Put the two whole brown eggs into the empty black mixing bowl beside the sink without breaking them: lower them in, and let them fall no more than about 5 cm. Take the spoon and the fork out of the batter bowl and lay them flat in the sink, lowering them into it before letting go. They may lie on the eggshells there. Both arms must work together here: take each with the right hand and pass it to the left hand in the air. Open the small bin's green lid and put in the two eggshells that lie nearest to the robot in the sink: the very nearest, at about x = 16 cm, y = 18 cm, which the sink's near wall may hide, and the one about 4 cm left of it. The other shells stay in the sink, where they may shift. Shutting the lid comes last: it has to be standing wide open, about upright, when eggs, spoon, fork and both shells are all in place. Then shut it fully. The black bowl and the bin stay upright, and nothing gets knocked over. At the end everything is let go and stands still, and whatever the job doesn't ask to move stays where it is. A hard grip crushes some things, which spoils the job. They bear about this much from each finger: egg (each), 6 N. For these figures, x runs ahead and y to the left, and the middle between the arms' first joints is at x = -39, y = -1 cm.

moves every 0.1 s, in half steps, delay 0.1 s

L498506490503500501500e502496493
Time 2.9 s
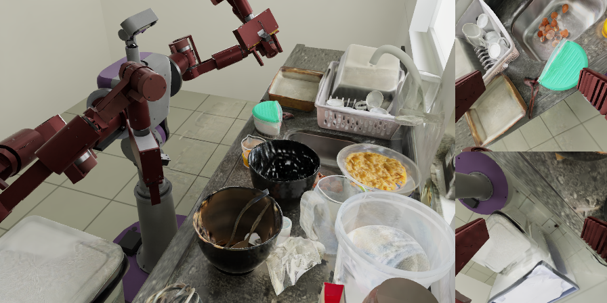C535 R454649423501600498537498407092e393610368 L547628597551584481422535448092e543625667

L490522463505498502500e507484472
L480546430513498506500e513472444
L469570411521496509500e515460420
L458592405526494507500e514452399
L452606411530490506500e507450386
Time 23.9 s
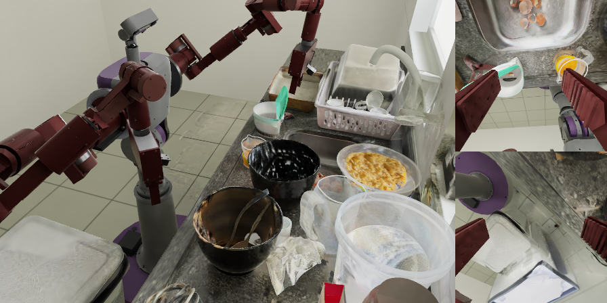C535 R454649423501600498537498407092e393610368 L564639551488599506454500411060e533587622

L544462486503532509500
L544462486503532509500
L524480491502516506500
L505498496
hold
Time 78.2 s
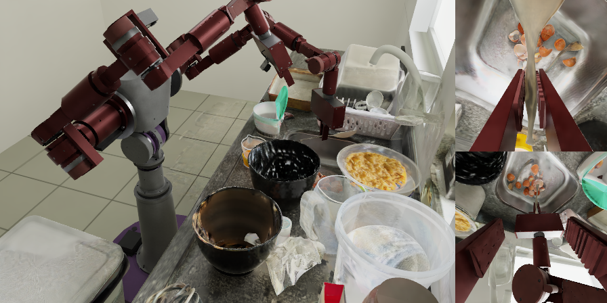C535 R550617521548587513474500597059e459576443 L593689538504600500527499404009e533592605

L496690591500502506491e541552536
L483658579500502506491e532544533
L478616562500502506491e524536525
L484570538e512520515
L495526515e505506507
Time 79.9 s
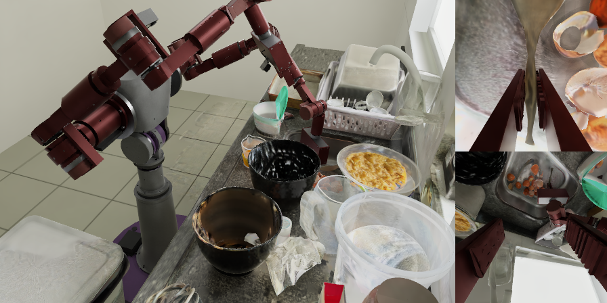C535 R550617521548587513474500597059e459576443 L591739559499600500525500403009e544607613

L500506500500500500516
L500500500500500500516
L500500500500500500505
hold
hold
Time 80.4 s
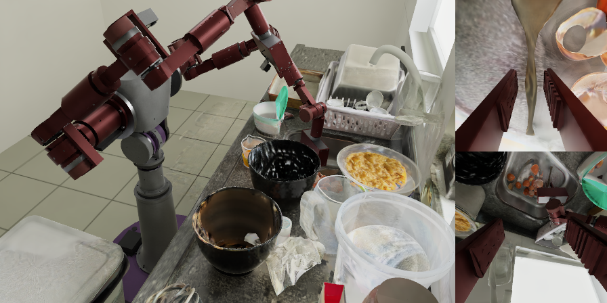C535 R550617521548587513474500597059e459576443 L591741559499600500525500403025e544608612

hold
L500486500
L500472500
L500452500
L499438498
L500418494
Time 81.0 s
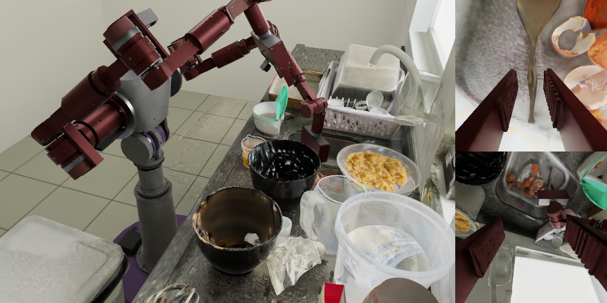C535 R550617521548587513474500597059e459576443 L591734560499600501525501403025e542604613

L498402490
L498400488
L496402489500502500500
L493416494500512500500
L493428498499520498500
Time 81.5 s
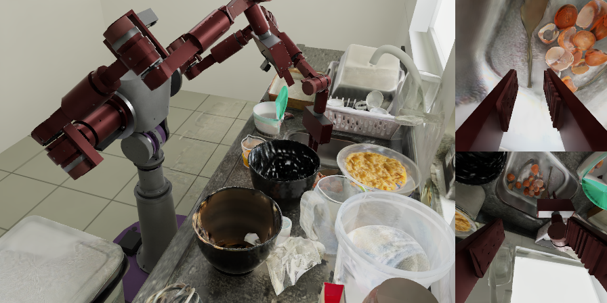C535 R550617521548587513474500597059e459576443 L589710557499600501522502403025e537593617

L491442503497526499500
L488454507500532500500
L488458509500534500504
L488458507500536500500
L488458507500534500500
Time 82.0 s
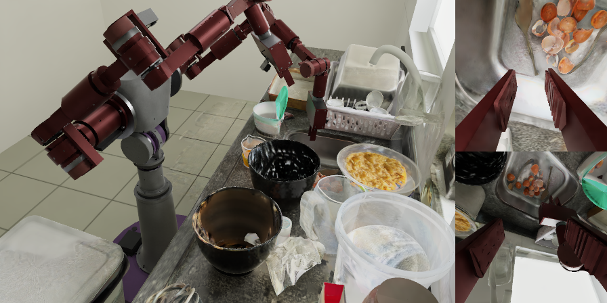C535 R550617521548587513474500597059e459576443 L587695558499600500494500400027e534587624

L486460507500534500500
L486460507500534500500
L488458507500534500500
L488458507500534500506
L488458507500534500506
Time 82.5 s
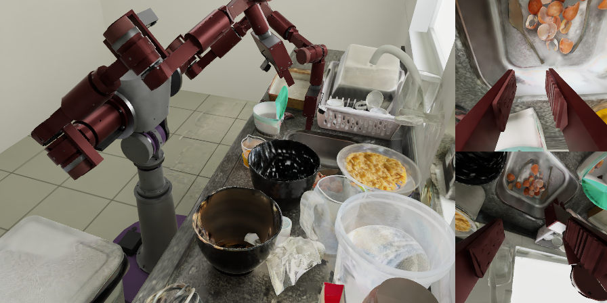C535 R550617521548587513474500597059e459576443 L584685560499600501464500407028e533584630

L488458507498536501500
L486458509498534501500
L488460509500534500500
L488458507500536500500
L486458507500534500505
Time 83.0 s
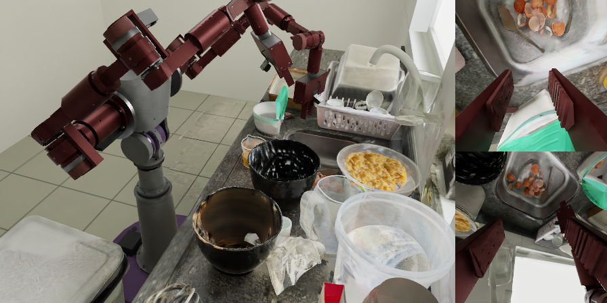C535 R550617521548587513474500597059e459576443 L579673563499600500432499427034e531582636

L488458507499534498505
L486460507499534498500
L485460510500534500500
L481460511500534500500
L477462513500534500500
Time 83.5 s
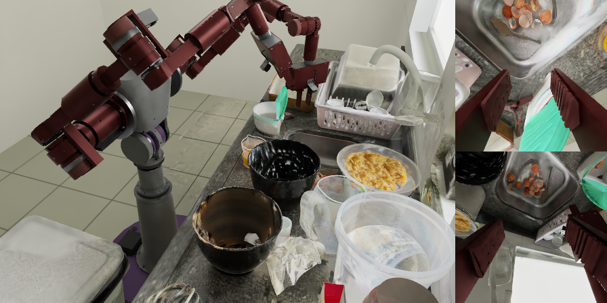C535 R550617521548587513474500597059e459576443 L576662565499600500411500454038e529580642

L473464519500534500506
L468464523500534500506
L462464525500534500500
L460466525500534500500
L459468526500534500500
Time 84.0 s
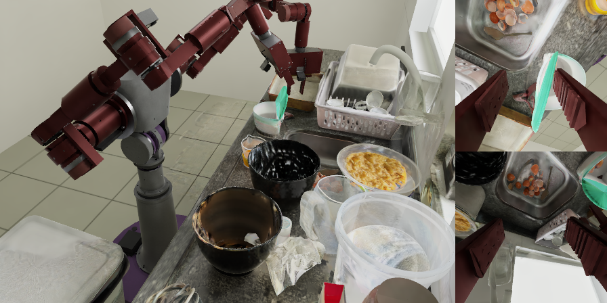C535 R550617521548587513474500597059e459576443 L567652571499600501401499486044e526579650

L459466526498536501500
L476482515498520501500
L495496504
hold
hold
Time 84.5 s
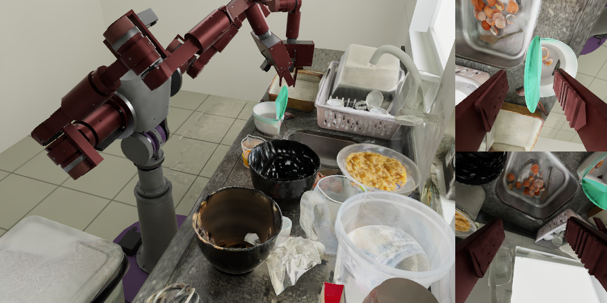C535 R550617520548587513474500597059e458576443 L561647575499600500400499505044e524579657

hold
R499502498e499500496
R495504493500504500500e498498494
R491508486501510502500e495496491
R486512480501514502500e491494486
R480516475501520502500e487492483
R475520469501524504500e484490480
R473522461503526503500e481488477
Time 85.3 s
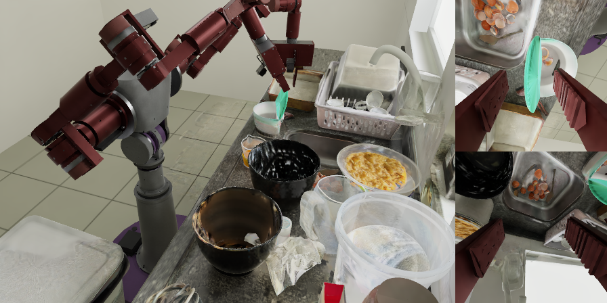C535 R547621516547588507488498599059e457575440 L561647575499600500400499505044e524579657

R469526456503530503500e479488474
R464530449501534504500e478488474
R459534447501536502500e475488473
R457536441503538501500e474486469
R453538436503540501500e471486468
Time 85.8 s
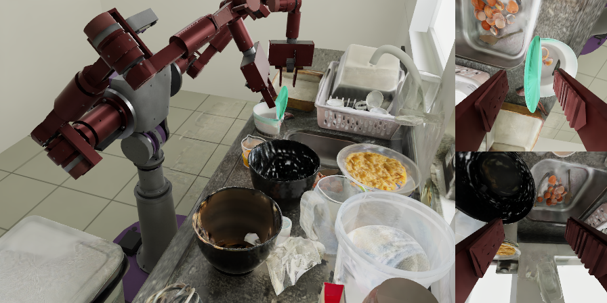C535 R537629503545589495520496598059e451571433 L561647575499600500400499505044e524579657

R450540433502542499500e469488469
R448540430502542499500e469488469
R446540428501542497500e467488470
R443540427501544497500e467490470
R441540428500542496500e467490470
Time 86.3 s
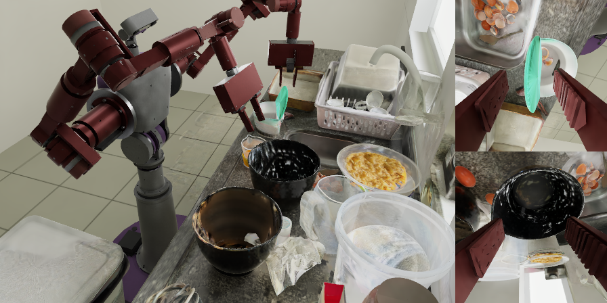C535 R524639486541589480555493584059e443568426 L561647575499600500400499505044e524579657

R442540430500540494500e465492470
R440538431500540496500e466492472
R441536434502538495500e467494474
R443532440502536493500e469496475
R445530444500532494500e473496478
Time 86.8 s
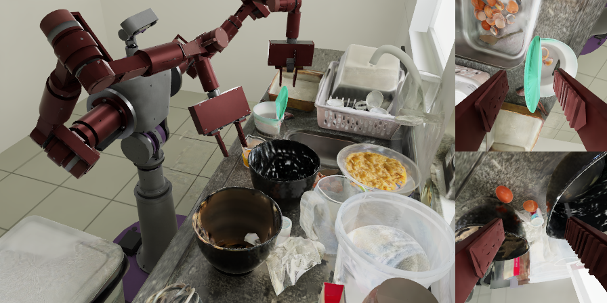C535 R507651466534587465584488553059e434566418 L561647575499600500400499505044e524579657

R449528449498528494500e476498481
R455524455500526494500e479498484
R461520463500522496500e480498486
R468516471499516496500e486498490
R477512479499512496500e489500493
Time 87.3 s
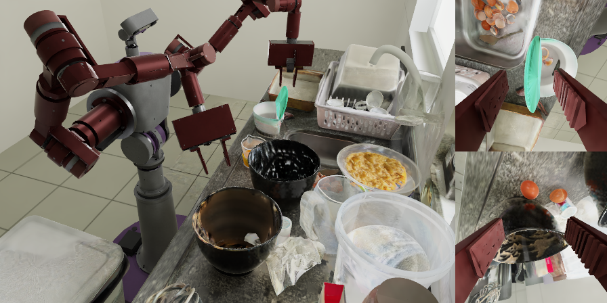C535 R495657454529585456594483530059e428565413 L561647575499600500400499505044e524579657

R487506488499508498500e493500494
R496502495e497500497
hold
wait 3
R519540493e523512500
R553628482e579540507
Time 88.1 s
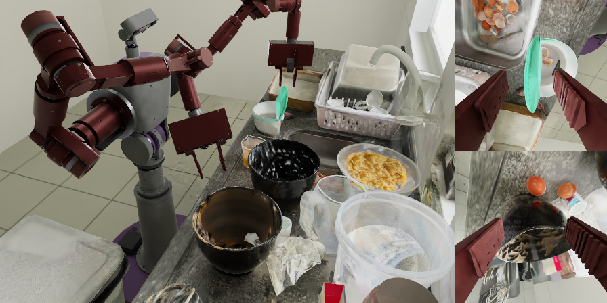C535 R492658451528585454595482526059e427565412 L561647575499600500400499505044e524579657

R561692475e614564513
R536662482e592558513
R511570494e539526507
R500514500
hold
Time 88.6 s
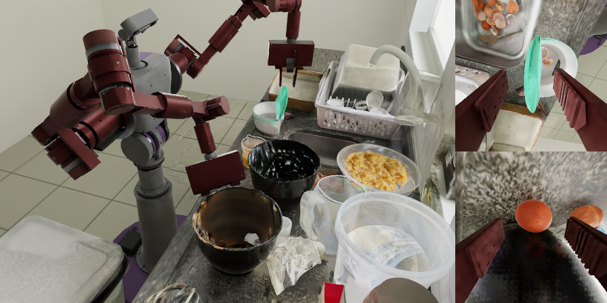C535 R502691447527585454595483525059e446576414 L561647575499600500400499505044e524579657

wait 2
R502508495
R505514492
R507514491
R505514492
R504512492
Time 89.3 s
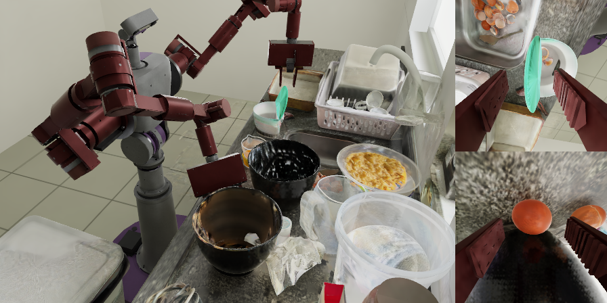C535 R503693445528584454595482525059e447577414 L561647575499600500400499505044e524579657

R504512492
R504510492
R504510492
R503506497
R501506497
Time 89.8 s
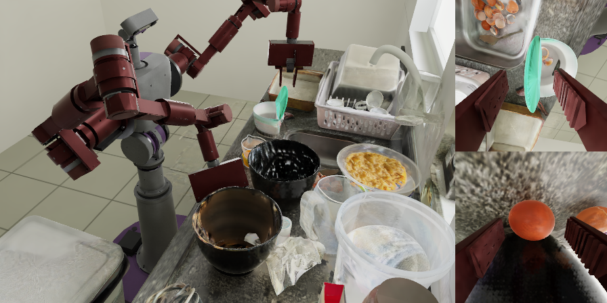C535 R504696443528584454595482526059e448579413 L561647575499600500400499505044e524579657

R503506497
R503506497
R501506497e498494507
R501506497e498494507
R500506496
